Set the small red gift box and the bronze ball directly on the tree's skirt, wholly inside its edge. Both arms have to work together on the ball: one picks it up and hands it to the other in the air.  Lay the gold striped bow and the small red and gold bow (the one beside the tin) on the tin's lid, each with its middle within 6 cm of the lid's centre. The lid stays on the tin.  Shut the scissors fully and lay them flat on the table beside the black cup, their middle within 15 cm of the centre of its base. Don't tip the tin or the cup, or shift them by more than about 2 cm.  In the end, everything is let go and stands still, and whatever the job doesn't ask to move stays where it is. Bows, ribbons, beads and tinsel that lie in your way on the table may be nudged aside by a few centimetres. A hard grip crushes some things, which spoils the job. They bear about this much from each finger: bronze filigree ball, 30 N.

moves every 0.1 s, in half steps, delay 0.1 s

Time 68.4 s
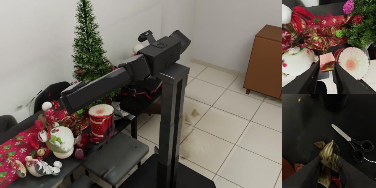C535 R454826737477586545593507535038e527765679 L406763600468589534573501568037e419684518

R501500502500500500495
R500500500500500500505
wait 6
R504486502500492500500
R508472501500486500500
R518448503504474502500
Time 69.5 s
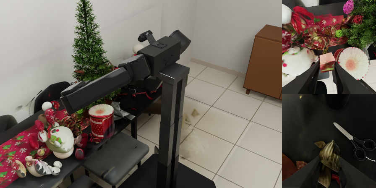C535 R453825736475588542592508538038e529766679 L406763600468589534573501568037e419684518

R529434504507464502500
R545420486511454504500
R551416461509446505500
R563412431506436508500
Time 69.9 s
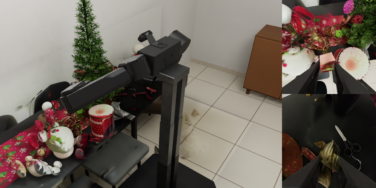C535 R460813733464587533578508562038e545768682 L406763600468589534573501568037e419684518

R570406418505430506500
R567402412509428505500
R554406405509426508500
R532416387506432511500
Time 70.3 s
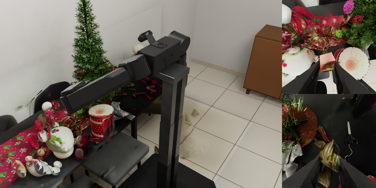C535 R473797717449586511539511592038e570766687 L406763600468589534573501568037e419684518

R521426380506440508500
R494436363504446512500
R477442358504452515500
R468452353500454513500e467506507
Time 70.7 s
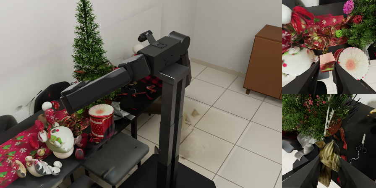C535 R474783695443582493499508600038e578762691 L406763600468589534573501568037e419684518

R458452351500454513500e448508509
R442448353501450517500
R432446357501452520500
R424466366500464510500
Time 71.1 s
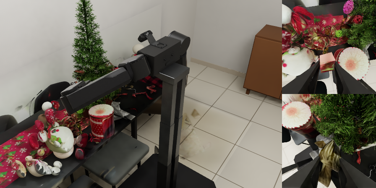C535 R467776668442578475468506595038e568764691 L406763600468589534573501568037e419684518

R417480369501472504500
R401498379502484499500e361510466
R397516393505492491500e360498462
R395528403507492487500
